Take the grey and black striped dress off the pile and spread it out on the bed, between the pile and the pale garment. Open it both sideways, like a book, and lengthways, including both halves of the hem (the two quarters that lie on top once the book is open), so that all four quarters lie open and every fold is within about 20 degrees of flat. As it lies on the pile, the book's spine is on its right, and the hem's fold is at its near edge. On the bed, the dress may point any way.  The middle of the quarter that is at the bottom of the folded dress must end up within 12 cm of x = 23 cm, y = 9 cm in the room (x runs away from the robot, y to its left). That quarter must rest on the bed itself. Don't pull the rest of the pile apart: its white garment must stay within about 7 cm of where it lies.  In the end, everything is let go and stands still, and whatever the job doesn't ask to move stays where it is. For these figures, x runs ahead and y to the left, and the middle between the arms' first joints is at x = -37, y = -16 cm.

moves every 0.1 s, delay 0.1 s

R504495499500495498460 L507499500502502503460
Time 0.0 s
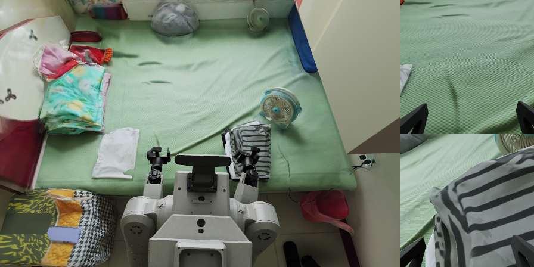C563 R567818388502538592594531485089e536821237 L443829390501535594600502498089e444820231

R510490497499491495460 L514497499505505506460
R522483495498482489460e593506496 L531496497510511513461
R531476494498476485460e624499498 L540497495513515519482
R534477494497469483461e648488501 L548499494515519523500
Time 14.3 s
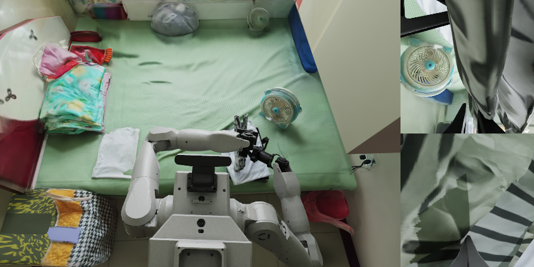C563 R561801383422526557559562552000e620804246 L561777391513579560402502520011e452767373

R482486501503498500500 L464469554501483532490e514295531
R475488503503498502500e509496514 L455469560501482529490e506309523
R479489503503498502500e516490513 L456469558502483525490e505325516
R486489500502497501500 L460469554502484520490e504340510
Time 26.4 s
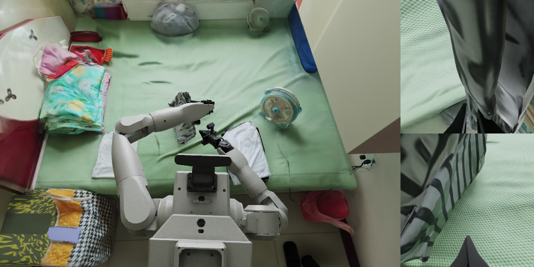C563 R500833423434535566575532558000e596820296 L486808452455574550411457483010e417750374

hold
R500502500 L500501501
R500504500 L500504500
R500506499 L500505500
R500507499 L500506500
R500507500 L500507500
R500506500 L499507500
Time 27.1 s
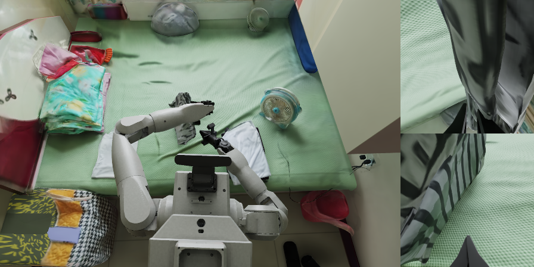C563 R500834423434534567575532558000e595821296 L486810452455574550411458483010e417751374

R499507500 L499507500e501510497
R499507499 L499506500e501510497
R499507499 L499507500
R499506499 L499507499
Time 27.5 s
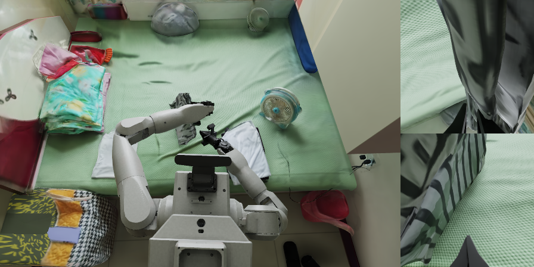C563 R500836423434534567575532557000e595821296 L487811452456574550411459482010e417754373

R499507499 L499508499
R499507499 L499509499
R500508499 L499509500
R500500500 L500500500
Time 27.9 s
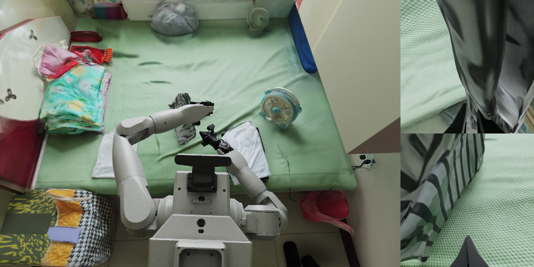C563 R500838423434534567575532558000e595821295 L486812452455574550411458482010e417754373

R500500500 L500500500
L500502499
L500504498
L503505499499500501525
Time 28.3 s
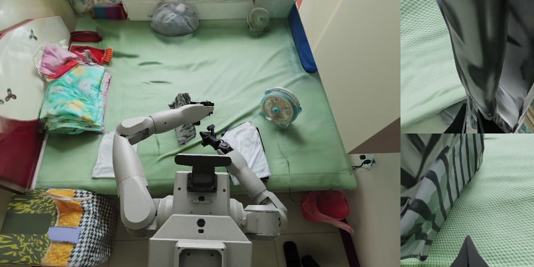C563 R500839423434534567575532557000e595821295 L486812453455574550411458482010e417754373

L506506500498500503525
L508507501497500504520
L510507500497501503500
L507507499497501502500
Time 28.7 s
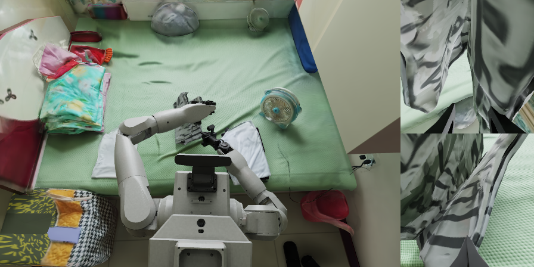C563 R501839423434535567575532557000e595821295 L489812454452572550413455482033e421754374

L503504498
L501502499
L500501499
L501500499
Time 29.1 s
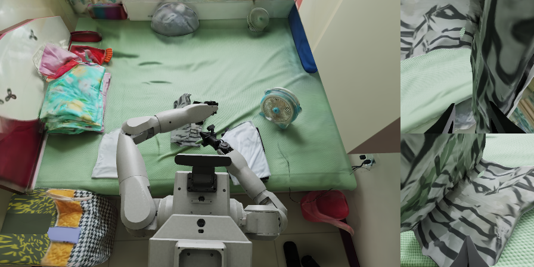C563 R500839423434535567575532557000e595821295 L490812453452572549413454483033e423754375

hold
L501501499
L500502499
L500503499
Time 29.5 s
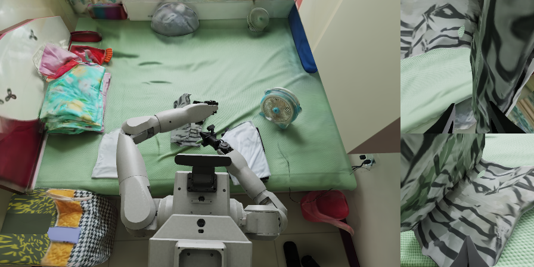C563 R500839423434535567575532557000e595821295 L490811454451572549413453483033e423754375

L500503499
L500503499
L499503499
L499502499
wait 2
L497499499
L493497498500501500500
L489494497500502499500
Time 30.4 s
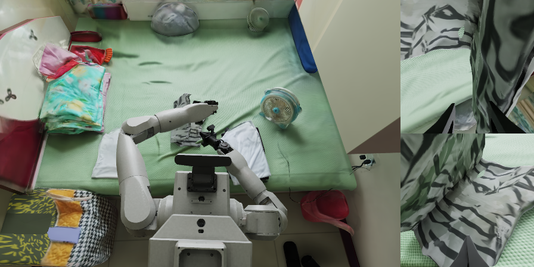C563 R500839423434535567575532557000e595821295 L489811453452573549413453484033e421753375

L483492498501502499500
L479491498501502499500
L478491498501502498500
L480492498501502498500
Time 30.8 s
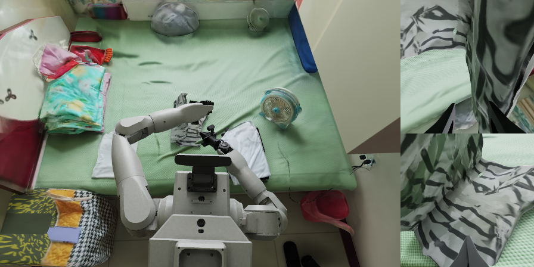C563 R500839423434535567575532557000e595821295 L484809452454573550412454486033e415752373

L481494498501502499500
L487496498
L490496498e488503494
L492497498500502499500e489504494
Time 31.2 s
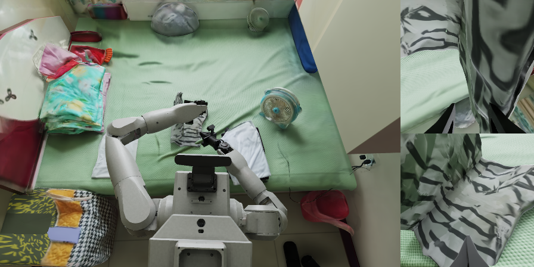C563 R500839423434535567575532557000e595821295 L477807452455573551412455487033e408750371

L493499498
L491500498
L494499499
L496499498501501499500
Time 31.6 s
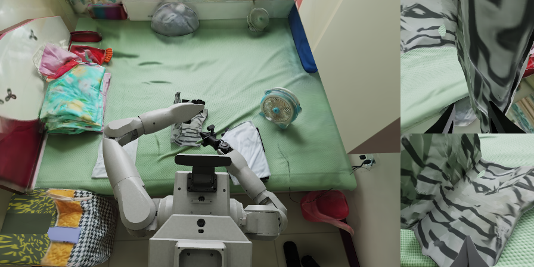C563 R500839423434535567575532557000e595821295 L474805452457574552411456488033e405751369

L496499498
L494498498
L496499500
hold
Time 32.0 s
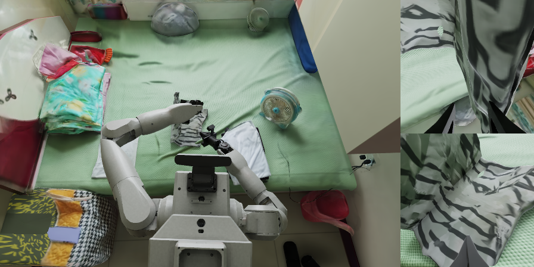C563 R500839423434535567575532557000e595821295 L472805451458574553411457488033e403751369

hold
hold
L501502500
L500503501
L499504502
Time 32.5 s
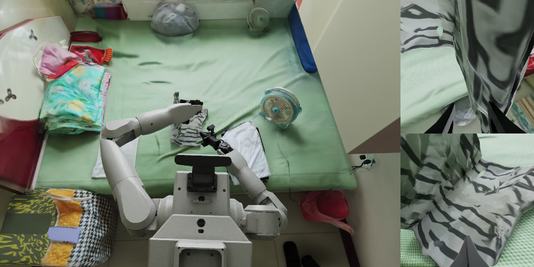C563 R500839423434535567575532557000e595821295 L472805451458574553410457489033e402751368

L499505502
L498507502
L498508501
L499508501
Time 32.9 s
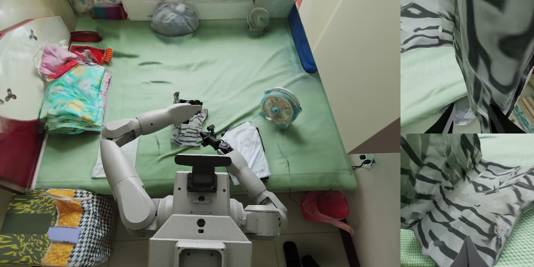C563 R500839423434535567575532557000e595821295 L472806452458573553410457489033e402751368

L499508502e501510497
L499505501e500509497
L500507498
L500502499
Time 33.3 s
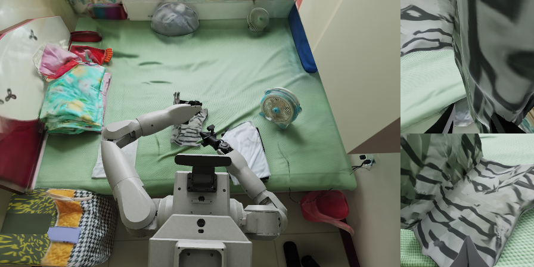C563 R500839423434535567575532557000e595821295 L472809452458574553410457489033e403754368

hold
hold
L498499500500502498467
L495498500500504496467
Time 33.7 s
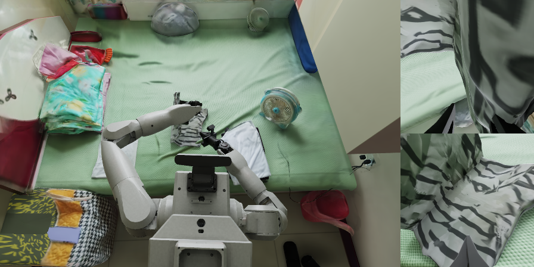C563 R500839423434535567575532557000e595821295 L472809452459574553410458490019e401754367

L492498499500504496481
L485495500501503498490
L491496501501502499490
L496495501501500500490
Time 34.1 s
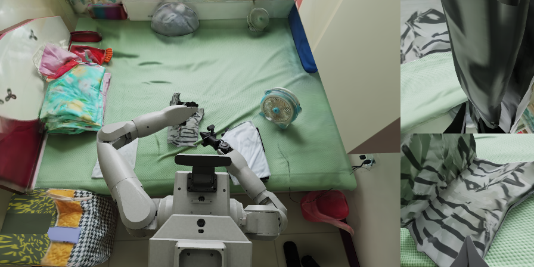C563 R500839423434535567575532557000e595821295 L469810451466577554407463495011e398753365

L498496502
L500496502
L500496501
L500496501
L499496502
L499496502
L500497501
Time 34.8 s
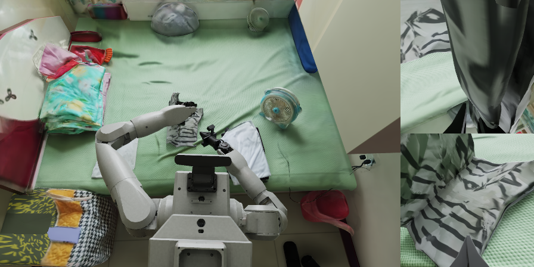C563 R500839423434535567575532557000e595821295 L469810452466577554407462495011e397753365

hold
hold
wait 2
R501499498 L498498499500500498490
R501498496 L496495499501500496490
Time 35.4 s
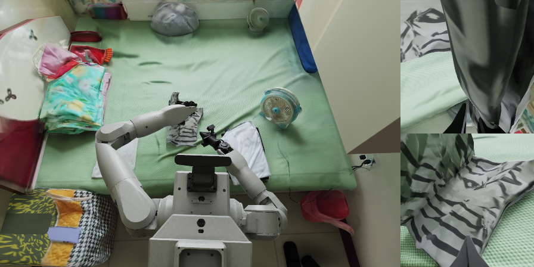C563 R500839423434535567575532557000e595821295 L469809452466576555408462495011e396753364

R502494492501499500500 L494491497501499493490
R503493488 L488490496502498491490
R506492484501498499500 L485491495502497490490
R506491481 L484494495502497489490
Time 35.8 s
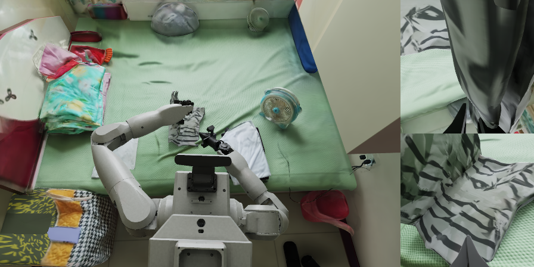C563 R500836419433534566574532559000e597820293 L467805451473578556404471493011e391752362

R508488480502498499500 L483499492502497488490
R508486478502497499500 L481501490502497486490
R509486475502497499500 L478502488502497485490
R510485474502498499500 L476503487502497484490
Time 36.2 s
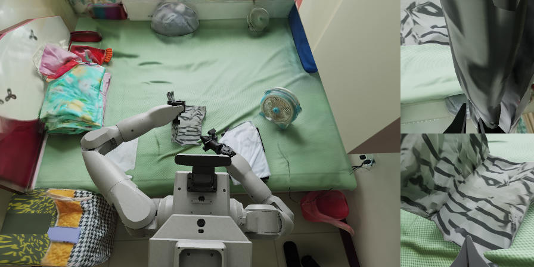C563 R501831411431533564572529563000e603819288 L462802449485579559401489489011e381752354

R509485473502497499500 L474505486503497484490e468507464
R508486472502497498500 L474508486503497484490e469507462
R509485473502497498500e516493480 L473514485503497484490
R509484473502497498500e516492480 L472520484503497484490
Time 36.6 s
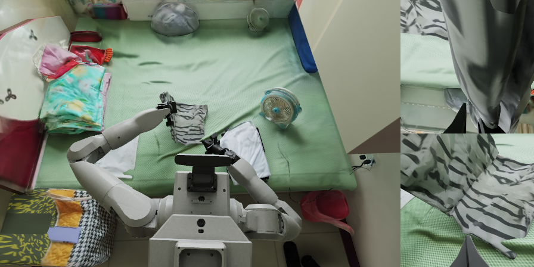C563 R504824401429532562570526567000e610815282 L453802445501578563402512486011e369753341

R508486474502497499500 L471522484503497484490
R507488474502497499500 L471520485504498483490
R507489477501497499500 L470522487504499483490
R507489479501498499500 L468524487504498483490
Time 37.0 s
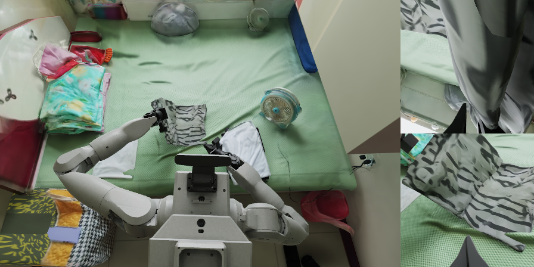C563 R507819391427531561568523570000e616812276 L443809440517572567407535486010e360754327

R505493488 L478519491501498490491
R503495490501499499500 L478521491502499490491
R503493489 L479525490504502487491
R504495490501499499500 L473532487505503484491
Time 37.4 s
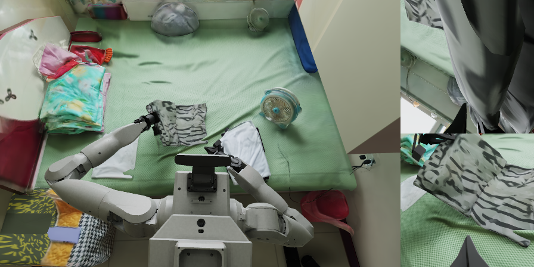C563 R508815386426531559566521572000e620809273 L437813439531562572416553491010e354753317

R503496492 L464536487505501485491
R502498497 L470533488507502485491
L474531489509503486491
L479530488509503487491
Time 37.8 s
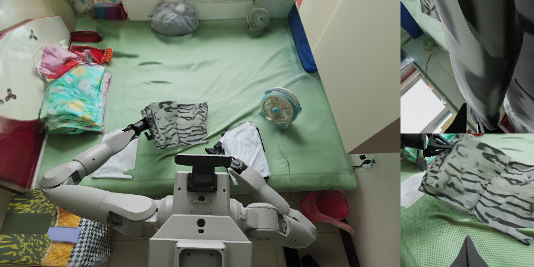C563 R509814383425531559566521573000e622808271 L427821436549543576431572503010e351754308

L481529488510502489491
L484526488511502490491e505519492
L486526487512503491491e506522494
L490527482513503494491
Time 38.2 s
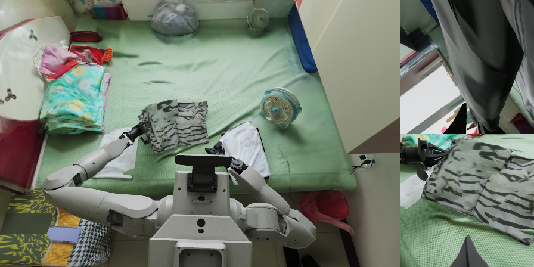C563 R509814383425531559566520573000e622808271 L421825433559520578445581521010e352758305

L492522483513501496491
L496513482513501499491
L499508481515501501491
L500504478516501503491
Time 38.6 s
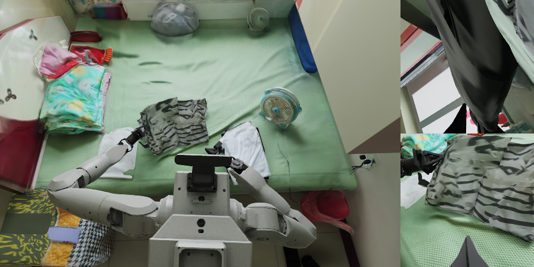C563 R509814383425531559566520573000e622808271 L419826428563497577453578542010e354764304

L500501477517501504491
L501500476517501505491
L501499475516500506491
L503497474516498507491e499505485
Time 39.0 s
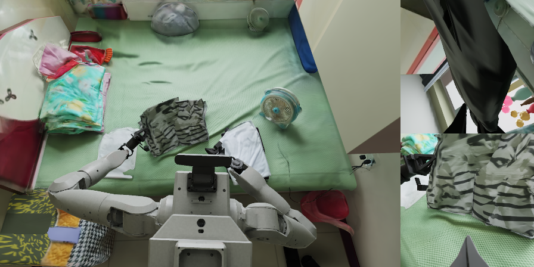C563 R509814383425531559566520573000e622808271 L421822420567478571453562563010e354766302

L505494472517498508491e498504483
R500499502 L508499465517499509491
R499498504500500501500 L506497466516498508491
R499496507500500502500 L508496468515499508491
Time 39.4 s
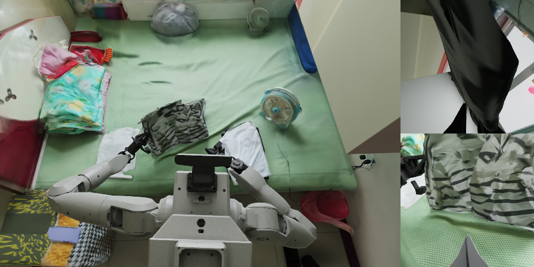C563 R509814383425531559566520573000e622808271 L426817410569467564447538576010e353767298

R499495508 L509494469516499509491
R499493510500501502500e491507503 L510494470516499509491e502515468
R498493510500501503500e490508503 L510500468515499509491
R497495508 L512504464517497510491e520549436
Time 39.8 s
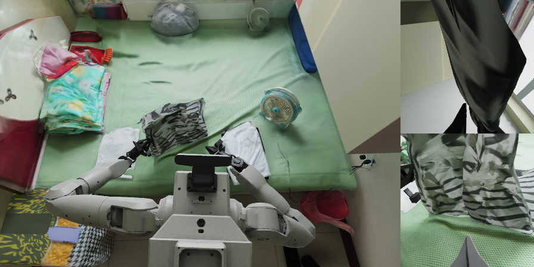C563 R509811386425529560566521572000e621809272 L430814400573462556445516582010e352767294

R497497506 L516506455522498512491e529560425
R498498504 L515508456520498512491e532562424
R498498503500500501500 L515509450522498513491e540568416
R499500502 L514510447524497514491e545570412
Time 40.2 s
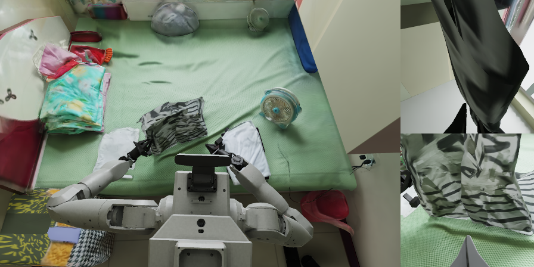C563 R509810388425528560566522572000e619810273 L433812398574460553444507583010e355773288

R499500502 L510512446524496515491e548569410
R499500502 L507514447523496515491e550566411
R498500502 L501516450520495514491e548559416
L497518453517494513491e545552421
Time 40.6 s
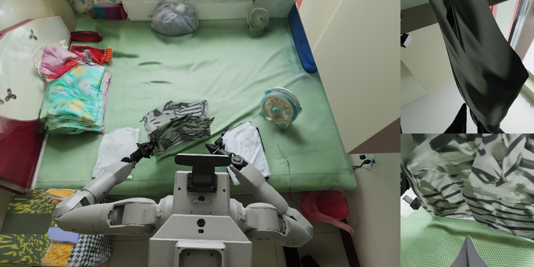C563 R509810389425528560566522572000e619810274 L438811393577456546446494584010e360782281

L494519456515494513491e543545427
L494519460513494511491e540539434
L494518464511494510491e538534443
L496516469509495508491e534528452
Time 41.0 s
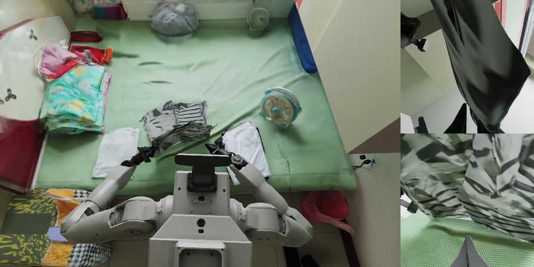C563 R509810389425528560566522572000e619810274 L440812386580456541446478582010e367792269

L498514477505497504491e526520466
L501512486e514510482
L502507494
L500504498
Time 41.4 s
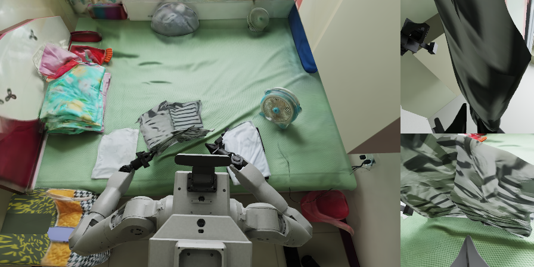C563 R508810389425528560566522572000e618810274 L439814380580457541444469577010e375799258

L500504498
L500503498
L500504498
L500503498
L500502499
L501502499
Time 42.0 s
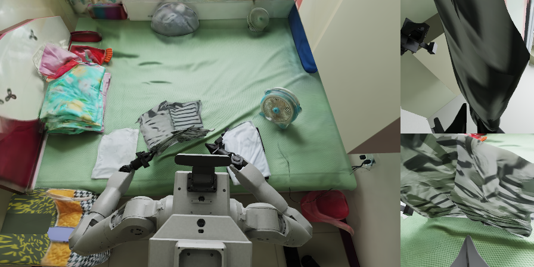C563 R508810389425528560566522572000e618810274 L438814380580456541444469577010e375799258

L501502498
L501502499
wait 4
R497499503 L501502498500500500540
R494499506 L502502496500500501540
R491497510 L502501495500499500532
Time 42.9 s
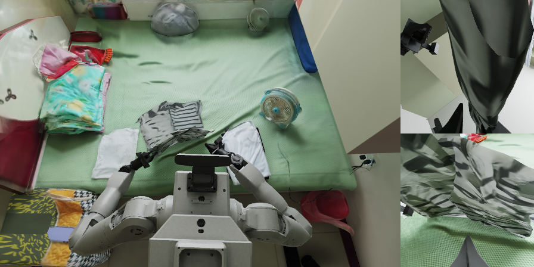C563 R508810389425528560566523572000e618811275 L439816379581458541445470578027e375799258

R490497511 L503499495501499499512
R493497508 L499495495500499498500
R497498504 L496494494500499497500
R500500501 L487494492497499496500
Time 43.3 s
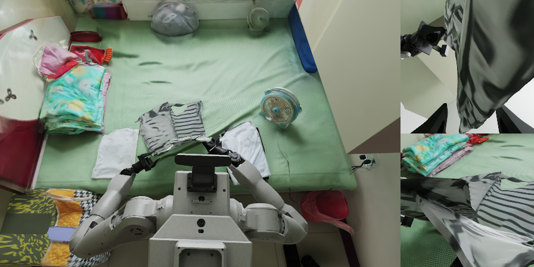C563 R504809392424527559565523572000e615813278 L441818375581459541445472579049e376799255

R501501499 L479494492495499495500
R501502497 L476495493493499496500
R501503496 L476496494492499496500
R502507490500500498500 L477495496490499496500
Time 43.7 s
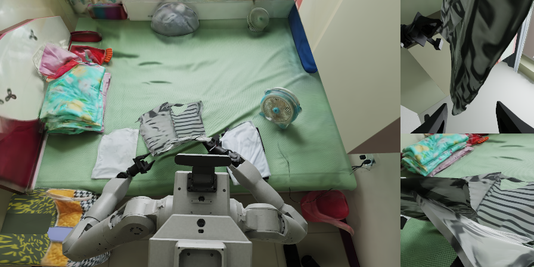C563 R504809392424528559565523572000e615813278 L433818372578458546443483581049e371793252

R503511485500500496500 L478495498489499497500
R504516479500500494500 L477493500487498498500e488480488
R505519475501500493500 L476493501485498499500e488478487
R505521473501501492500 L477493500485497498500
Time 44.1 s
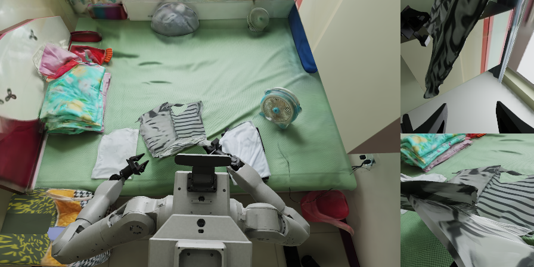C563 R505814387426532560567519572000e617811274 L423817372577466554442500581049e365784249

R505522473500502492500 L480495497484498498500
R504525474499503493500 L482495498486499499500
R504527474498503493500e501498475 L484495499488499500500
R504531475497503493500 L489494502493499500500
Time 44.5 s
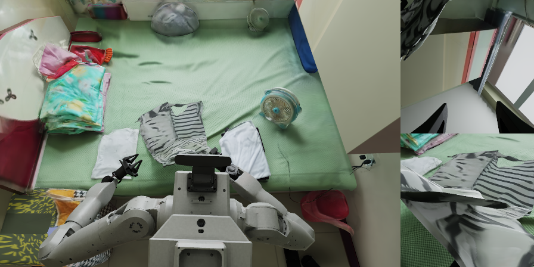C563 R507823377432539562571512570000e620809267 L415817371575478563440519578049e359774245

R503532476496503493500 L495494501496499500500
R502523483497502495500 L497495502
R502523486498503495500 L499495501
R504528488498504494500 L499496502
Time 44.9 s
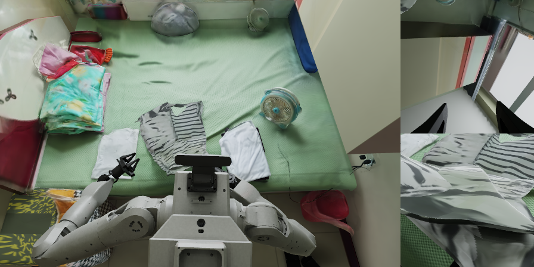C563 R507834368438548562574508567000e620808259 L413815371575482564440523577049e357769246

R502521491498503496500 L499495504
R500525488498503495500 L499494504
R502529490499505493500 L499494504e503504498
R501521493499504496500 L500496502e503504498
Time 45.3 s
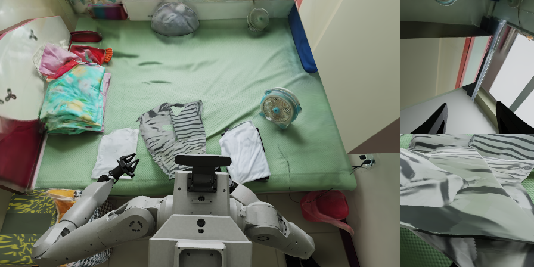C563 R509845365447554565578502562000e617809255 L413816371575482564440524576049e357769245

R499524492497503497500e487506488 L500498501
R501528494497504496500
R499530495497505497500
R500530497497505497500
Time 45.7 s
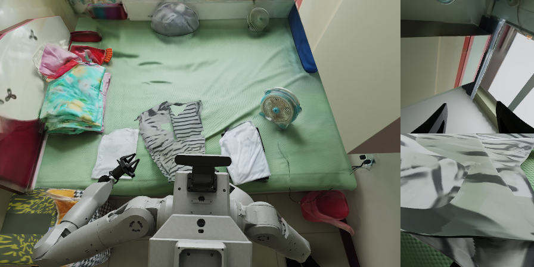C563 R509854362452559565581501559000e613811252 L413816371574482565440524576049e357769245

R501520495498503498500
R502510494
R508503484
R514499476
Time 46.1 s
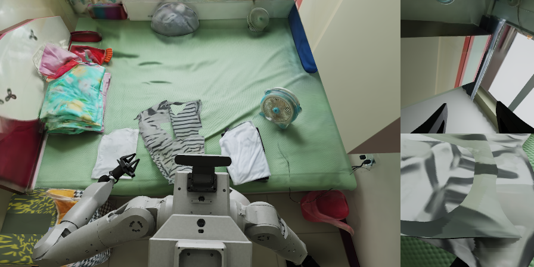C563 R509862360456562565583501555000e611812249 L413815371574482565440524576049e357769245

R520500468
R523501467
R522498476
R518496484e515482485
